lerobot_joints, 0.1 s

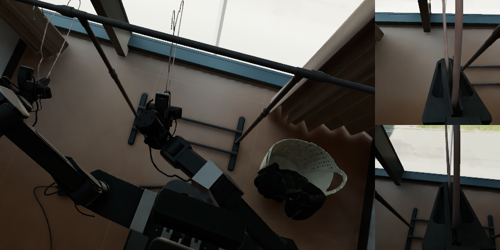R joints 67 157 -134 2 -52 26, 376 198 968, 92 19 -35, 19 -98 -2, 5. L joints 62 133 -56 -30 -46 37, 315 672 861, 81 7 -59, 8 -100 0, 5. Camera 100 31 1821, 23 8 -97, 33 -94 0
{"right_j1.pos": 66.7, "right_j2.pos": 157.1, "right_j3.pos": -134.0, "right_j4.pos": 1.8, "right_j5.pos": -51.9, "right_j6.pos": 26.2, "right_grip.pos": 5, "left_j1.pos": 62.0, "left_j2.pos": 132.7, "left_j3.pos": -56.4, "left_j4.pos": -30.3, "left_j5.pos": -46.3, "left_j6.pos": 37.0, "left_grip.pos": 5}

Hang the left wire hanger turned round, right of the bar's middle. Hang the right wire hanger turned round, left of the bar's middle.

{"right_j1.pos": 69.3, "right_j2.pos": 160.4, "right_j3.pos": -138.4, "right_j4.pos": 5.7, "right_j5.pos": -54.2, "right_j6.pos": 28.3, "right_grip.pos": 0, "left_j1.pos": 62.0, "left_j2.pos": 132.7, "left_j3.pos": -56.4, "left_j4.pos": -30.3, "left_j5.pos": -46.3, "left_j6.pos": 37.0, "left_grip.pos": 0}
